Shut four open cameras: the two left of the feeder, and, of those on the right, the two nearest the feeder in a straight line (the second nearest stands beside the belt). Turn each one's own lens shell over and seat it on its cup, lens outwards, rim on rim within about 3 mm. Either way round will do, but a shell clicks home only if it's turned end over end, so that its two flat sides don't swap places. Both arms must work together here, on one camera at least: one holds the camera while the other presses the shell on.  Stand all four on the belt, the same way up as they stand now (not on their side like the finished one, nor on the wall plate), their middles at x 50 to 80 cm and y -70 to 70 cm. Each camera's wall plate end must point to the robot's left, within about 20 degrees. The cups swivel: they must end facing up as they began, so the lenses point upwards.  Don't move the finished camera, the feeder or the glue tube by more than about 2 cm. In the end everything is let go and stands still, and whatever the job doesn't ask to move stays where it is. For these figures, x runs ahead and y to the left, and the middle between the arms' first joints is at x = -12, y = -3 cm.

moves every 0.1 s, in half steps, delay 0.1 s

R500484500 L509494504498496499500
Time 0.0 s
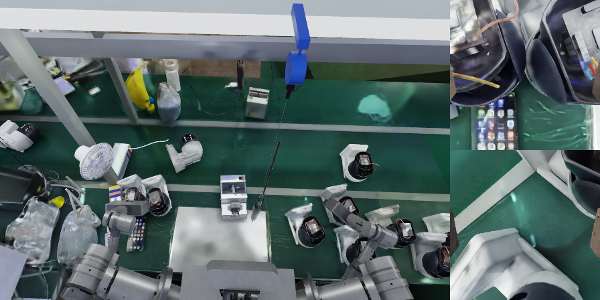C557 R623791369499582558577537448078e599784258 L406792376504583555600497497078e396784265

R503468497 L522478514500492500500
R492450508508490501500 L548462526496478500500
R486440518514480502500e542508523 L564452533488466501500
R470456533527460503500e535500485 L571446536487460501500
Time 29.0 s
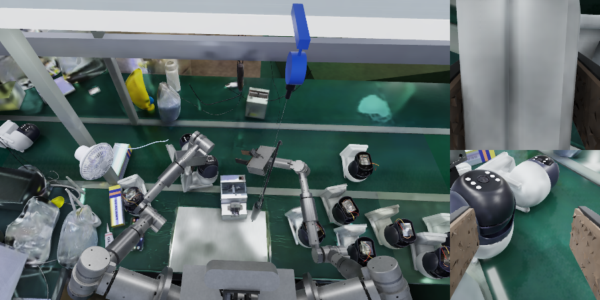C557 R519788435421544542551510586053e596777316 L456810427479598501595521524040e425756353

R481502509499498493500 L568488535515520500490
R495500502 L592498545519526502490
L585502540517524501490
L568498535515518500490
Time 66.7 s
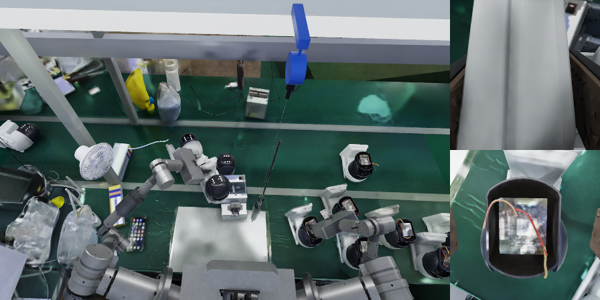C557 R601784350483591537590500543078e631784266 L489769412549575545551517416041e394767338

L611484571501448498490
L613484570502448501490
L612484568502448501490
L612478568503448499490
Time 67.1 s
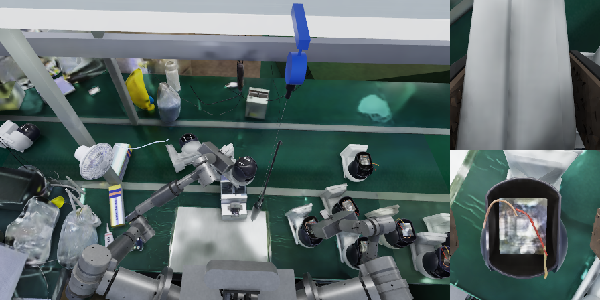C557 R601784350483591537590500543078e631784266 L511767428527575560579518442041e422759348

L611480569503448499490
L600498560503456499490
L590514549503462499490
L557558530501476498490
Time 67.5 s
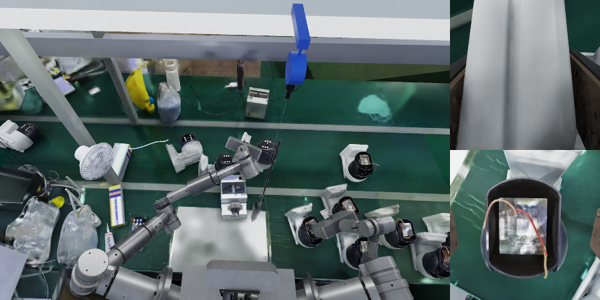C557 R601784350483591537590500543078e631784266 L530769441504575566594519472041e447747352

L529594518500486500490
L513616506500494500490
L503624499
L499624497
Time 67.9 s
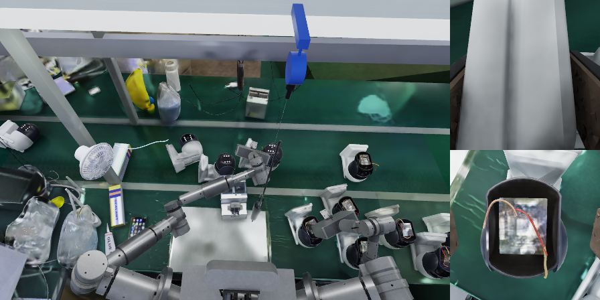C557 R601784350483591537590500543078e631784266 L534792443501574567595519477041e455746347

L498620499
L498586499
L498556499
L502534501e499496502
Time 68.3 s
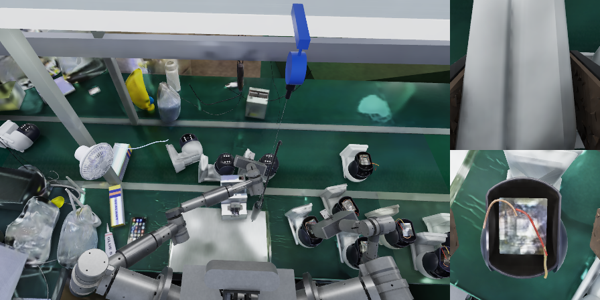C557 R601784350483591537590500543078e631784266 L534811442501575567595519477041e456749344

L500524500e497492507
L499510502
hold
hold
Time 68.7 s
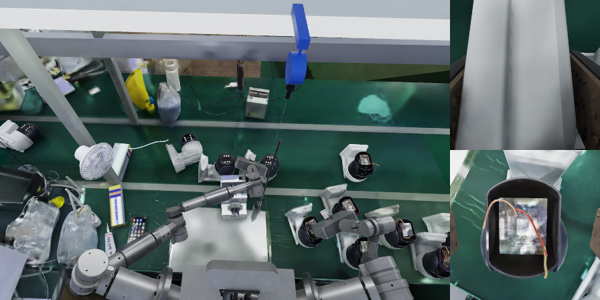C557 R601784350483591537590500543078e631784266 L535811442502573568595520476041e456749344

hold
R498512504 L500500500500496496520
R497524507501502498500 L500500500500496496520
R495542511 L499486502501498498514
R492556514501502498500 L497470501
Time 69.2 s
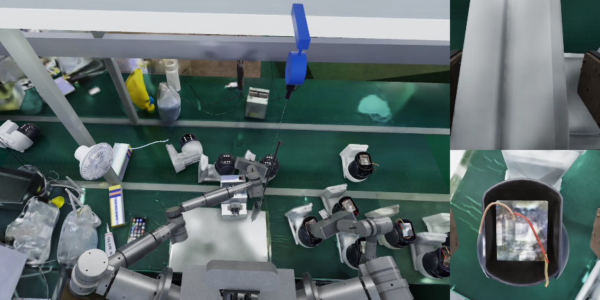C557 R600789351484591538591499542078e631784262 L535811442502574568596519477060e455748345

R494552508 L494438504500502500500
R498542505499500497500 L491412505e469482534
R498534505 L500412491503522499500e441502535
R498530504 L511422476504542500500
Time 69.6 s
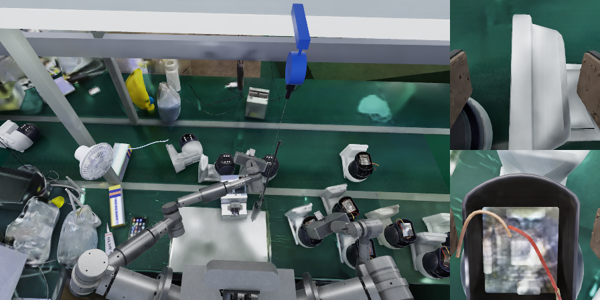C557 R599798353485591538591497542078e630783254 L536794442508573568593519469060e447748349

R499520502 L517428462505556498500
R500512500 L524426452508568497500
R500506500500500500488 L539434443508574497519
R500502500500500500488 L548446442507574499519
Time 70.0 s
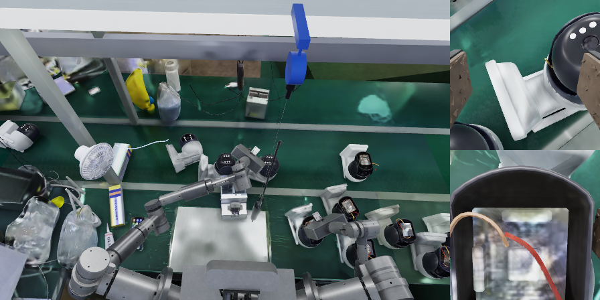C557 R599801354485591538591497542073e630782253 L542780431540569560567522429073e432751354

R501484498500500500493 L562456440507574499505
R502470496500500500493 L570462437508574497500
R502446495502500501493 L569464439506570496500
R501430492 L565466443505566498500
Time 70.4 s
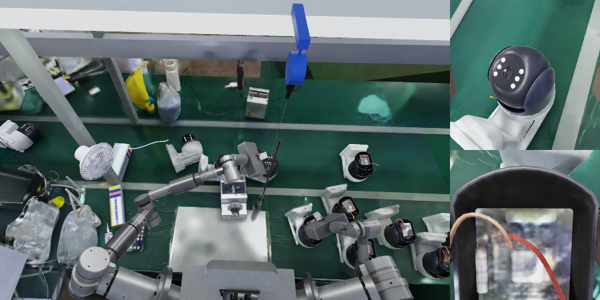C557 R599795352485591538591498542073e629783257 L557772417568566532519527405078e426748358

R499446508498512505490 L552474457504550500500e527472512
R495468526493522510490 L542480469503534499500e532480506
R489484550487538518504 L533500484499516497500
R483492567481552527500 L527512499
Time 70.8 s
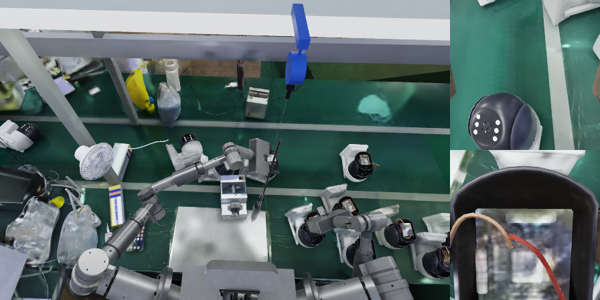C557 R599788357484592535596507526073e624786273 L566769411575565514493530405078e430743361

R478494578479560532490 L517512501
R479494582479562532490 L509506500
R478492584479564532504 L504504500
R477492586478564534500 L504504500
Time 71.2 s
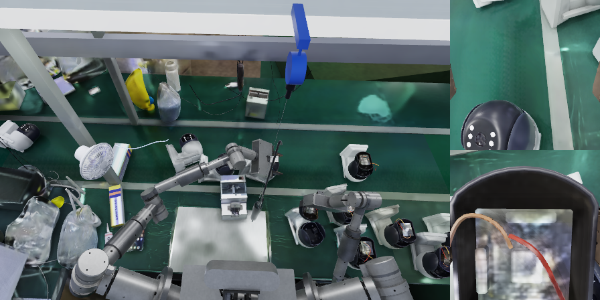C557 R595787374478593529593530476073e609785294 L568771412575565514493529405078e432743360

R477492586478564534490
R478492584476564533490
R478494584476564533504
R478494584478564534500
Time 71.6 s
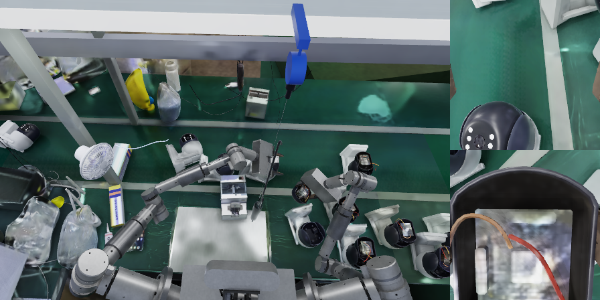C557 R592786391468591526560541431073e596779309 L568771412575565514493529405078e432743360

R478492584478564534490
R478492584476564533490
R480492574481556529490
R482494564485548524490
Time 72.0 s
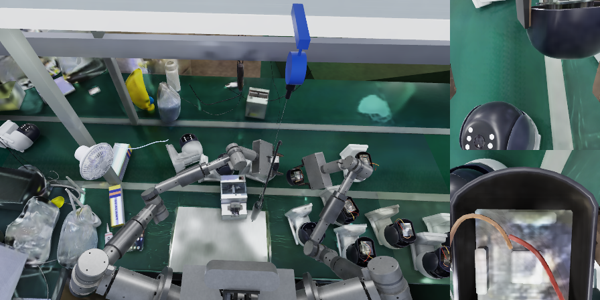C557 R588785408460587528511535407073e587772320 L568771412575565514493529405078e432743360

R488496543488532517490
R492496527493518510490e501492513
R497498512498508505490e507500503
hold
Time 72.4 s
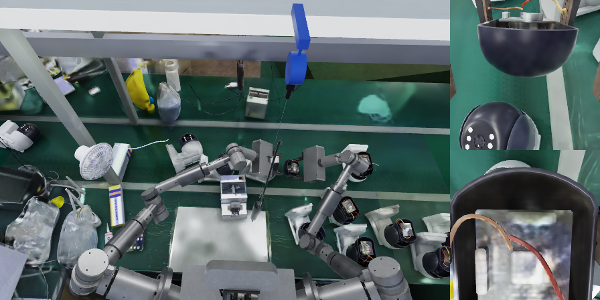C557 R585785415457585530492530405073e584769323 L568771412575565514493529405078e433742360

hold
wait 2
L513508501
L526514501
L533518499
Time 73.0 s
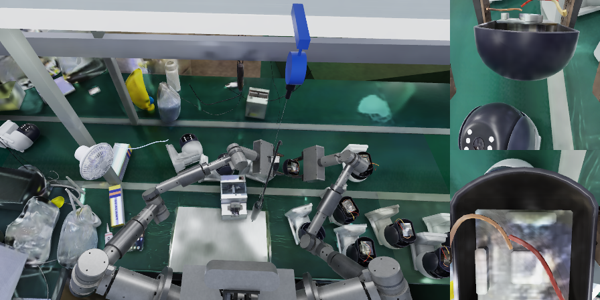C557 R585785414456585530492530405073e584769323 L571773412575565514493529404078e435742360

L535522500
L532524501
L530522502
L524520504
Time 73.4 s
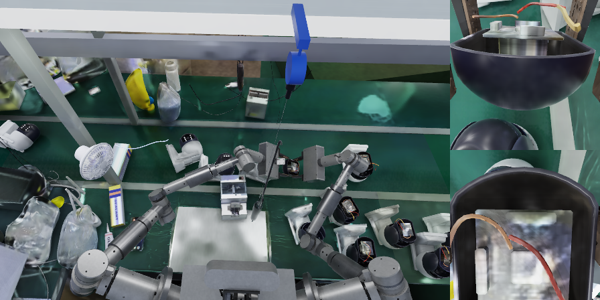C557 R585785414456585530492530405073e584769323 L577778413575565514493529404078e441741358

L523518503
L515510500
L509504500
L504502500500502500488
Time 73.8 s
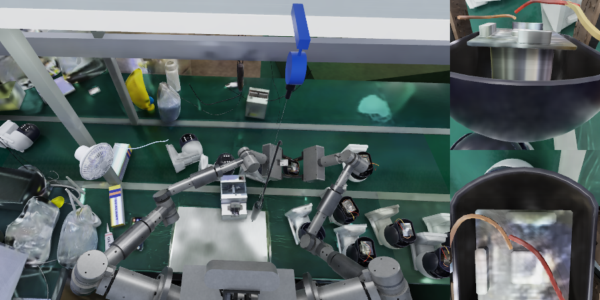C557 R585785414456585530492530405073e584769323 L580781413575565514493529404078e445740357

L502500501500502500488
L500500500500500500492
L500500500500500500493
L500500500500500500493
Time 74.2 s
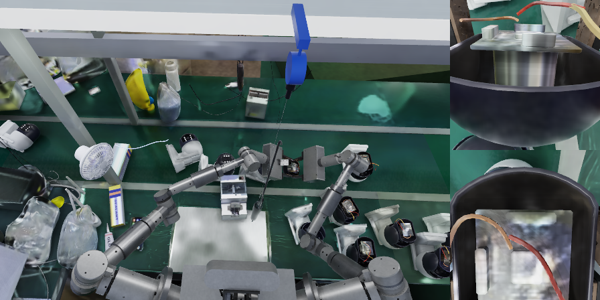C557 R585785414457585530492530405073e584769323 L581781413575565514492529405074e445740357

hold
hold
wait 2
R499500502500500500514
R500500500500500500506
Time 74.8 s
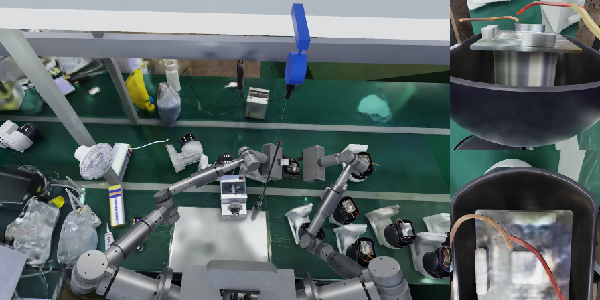C557 R585785414457585530492530405075e584769323 L580781413575565514493529404074e445740357

hold
hold
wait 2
R506488496
R512474492
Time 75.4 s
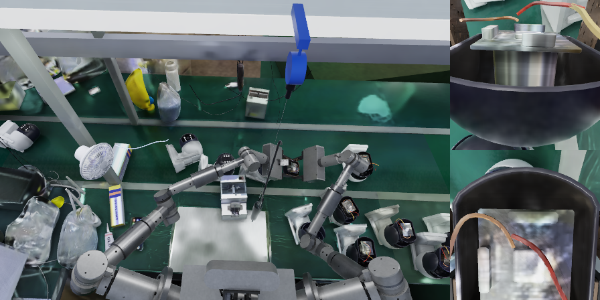C557 R586784414457585530492530405078e585769324 L580781413575565514492529404074e445740357

R525450483503498499500
R535432476
R530448483514484493500 L500500500494494499490
R520470489526468490500 L500502500486486498490
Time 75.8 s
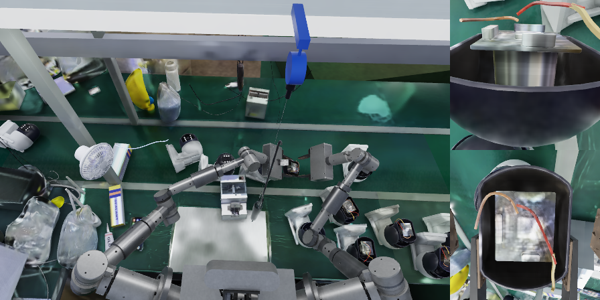C557 R592772411457584532498535406078e589768326 L580781413575565514495526404073e445740357

R515488491539452487500 L500500500468472494490
R510498493548440482500 L500500500451460491490
R510502493553434480500 L501500498441448489490
R510502493555432481500 L501500498433442488490
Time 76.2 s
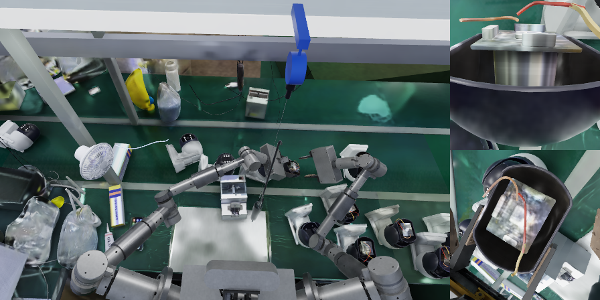C557 R593771409451578540541561432078e596773322 L581780413574565514524493403073e446741356

R510502493555432481500 L500502500430440486490
R510502493553432480500 L500500500430440486490
R510504493555432479500 L500500500431440487490
R510502493555434479500 L501500498431440487490
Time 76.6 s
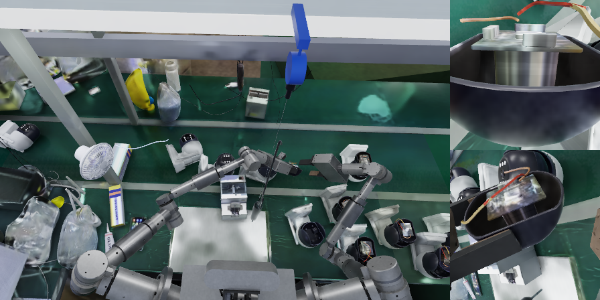C557 R595771408440568542572568492078e606778315 L581781414575565514559445441073e448743354

R508506492560442474500 L501500498431440487490
R506508496567446473500 L501500498431440487490
R506510496569450474500 L500500500430440486490
R506510496569452474500 L500500500430440486490
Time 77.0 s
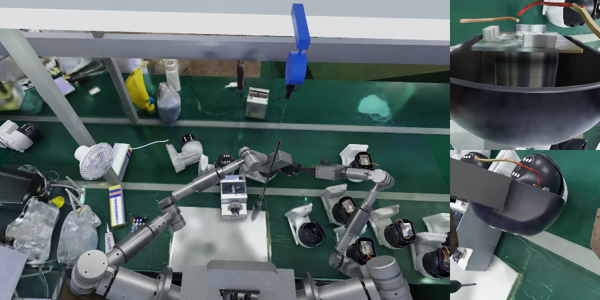C557 R596772407434559547574541553078e615781307 L580781413575565514565424508073e449745352

R504512495569452472500 L503500499430440486490
R504512495569452472500 L503500499431442487490
R504510495567454473500 L501498498439448490490
R504510495566454475500 L501498498445454491490
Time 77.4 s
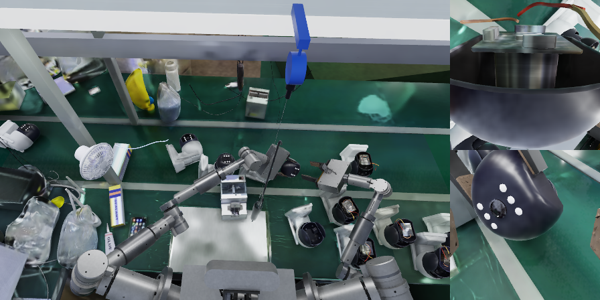C557 R596773407427547550551488585078e620784298 L580782413574566514541440569073e451747350

R503508497555462479500 L500500500464468493490
R503506497544470485500 L500500500480482496490
R492508503526482490500 L500500500490492498490e491494509
R485510509511492496500 Le490490513
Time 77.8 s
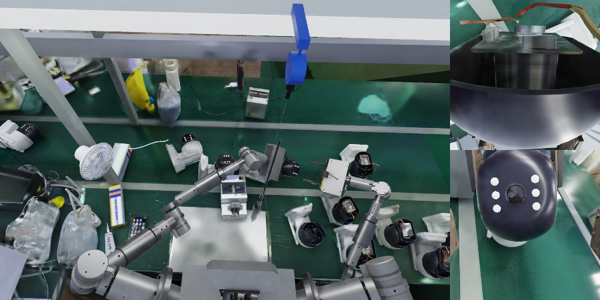C557 R597775407422540547527454584078e623784296 L581782412574566513526454585073e452747349

R488508508
R491504505
R494502504
R494502504
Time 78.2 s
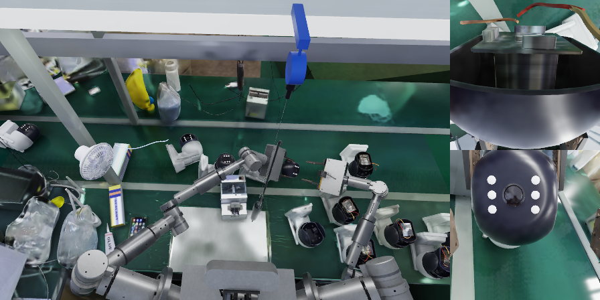C557 R595776408421540547526452584078e623784296 L580782413574566513526454585073e451746350

R497502503
Le494494508
Le494494508
hold
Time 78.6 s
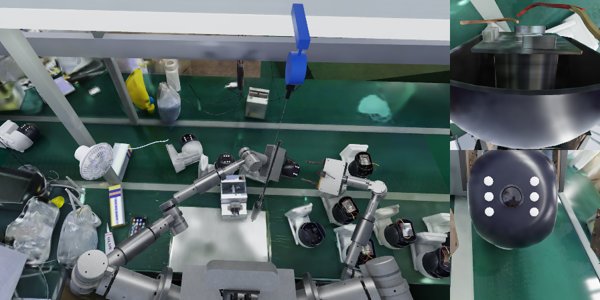C557 R594776408421540547526452584078e623784296 L580782412574566513526454585073e450746350

hold
hold
hold
hold
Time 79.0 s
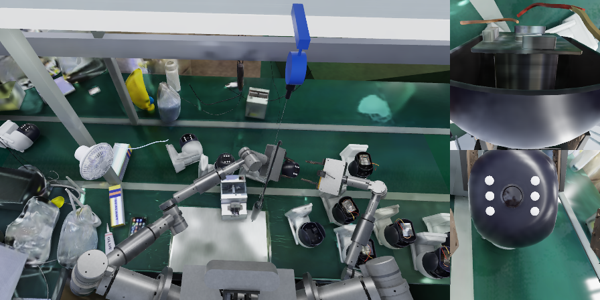C557 R594776408421540547526452584078e623784296 L580782413574566513526454585073e450746351

hold
R488510501501500498500
R475522502500502496500
R469524506
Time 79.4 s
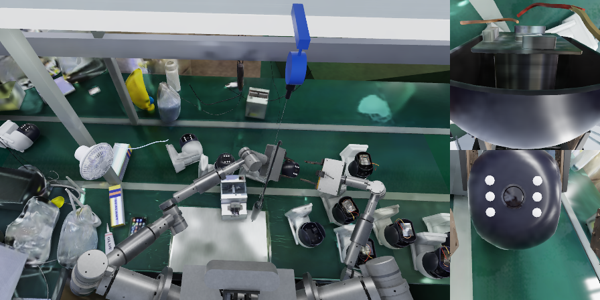C557 R592778409422541548526452584078e621784296 L580782413574566513526454585073e450746351

R470522508
R473518512
R475514513
R483508510
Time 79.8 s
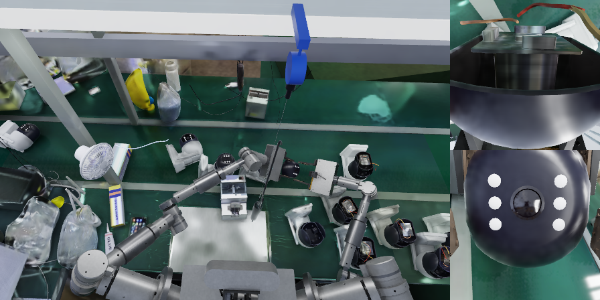C557 R586782411423542548526452584078e618785295 L580782413574566513526454585073e450746351

R491504505
R497500501500500500487
R500500500500500500487
R500500500500500500493
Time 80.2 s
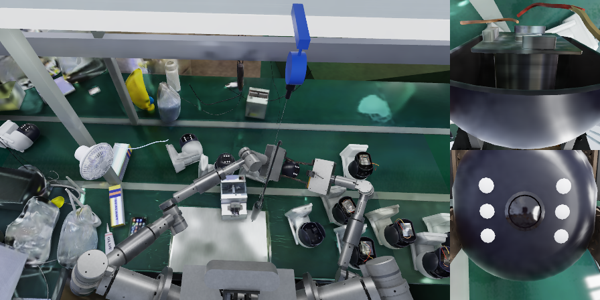C557 R585783412423541548526452584073e617785295 L580782413574566513526454585073e450746351

R500500500500500500493
R500500500500500500493
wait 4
L500500500500500500514
L501500498500500500506
